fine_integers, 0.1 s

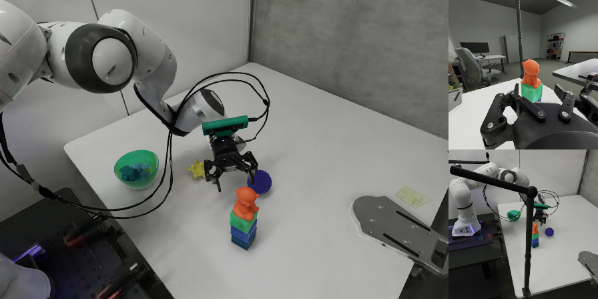R 510 -131 185, -53 -85 -6, -84 53 -6, 88. Camera 193 -396 705, 52 51 -68, 70 -71 0
51026,-13072,18512,7769,-15110,8137,8772

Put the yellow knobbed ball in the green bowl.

52358,-9740,19487,8484,-15942,7480,8780
